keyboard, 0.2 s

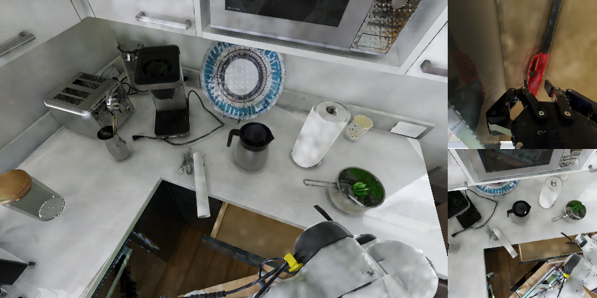R 585 952 47, 19 98 -7, 34 0 94, 44. Camera 815, 0 81 59, 100 0 0

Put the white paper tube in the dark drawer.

> x1
